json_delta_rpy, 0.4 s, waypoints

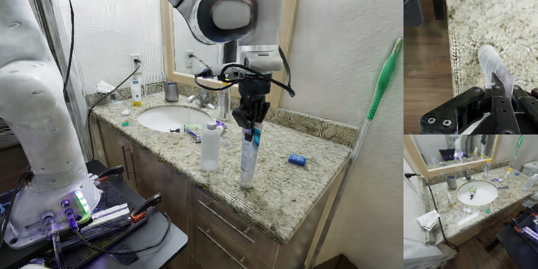R 356 -338 154, -1 -3 -100, 100 -8 -1, 3. Camera -87 -574 398, 66 60 -44, 68 -74 1

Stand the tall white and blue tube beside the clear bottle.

{"arm": {"position": {"x": -0.9, "y": 3.9, "z": 1.4}, "rotation": {"roll": 0.7, "pitch": -0.4, "yaw": 0.0}, "grip": 0.00}}
